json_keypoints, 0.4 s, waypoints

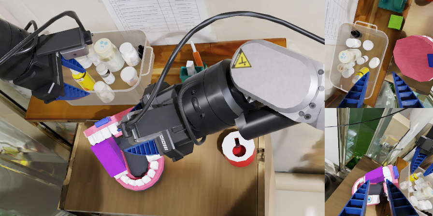R 372 64 147, -14 87 -48, 84 36 41, 33. L 488 192 142, 21 -23 -95, -94 -33 -13, 48. Camera 151 -195 717, 42 31 -85, 14 -95 -28
{"right": {"points": [388.8, -39.7, 204.5, 349.7, 54.9, 136.6, 393.7, 74.0, 158.2]}, "left": {"points": [462.6, 219.6, 256.2, 456.0, 180.8, 137.9, 519.4, 202.9, 146.5]}}

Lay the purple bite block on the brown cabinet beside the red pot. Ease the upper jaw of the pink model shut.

{"right": {"points": [424.4, -9.5, 233.9, 386.7, 80.0, 158.8, 425.8, 102.6, 183.8]}, "left": {"points": [433.1, 220.6, 276.3, 425.2, 192.8, 154.9, 491.0, 206.7, 166.7]}}
